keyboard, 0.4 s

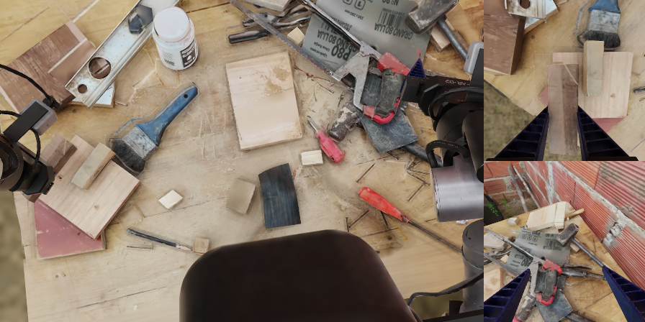R 324 870 332, 12 57 81, 99 1 -15, 103. L -340 1013 207, 15 97 21, 82 -1 -58, 37. Camera 1117, 0 98 21, 100 0 0

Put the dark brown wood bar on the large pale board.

L> f18 w1 x37
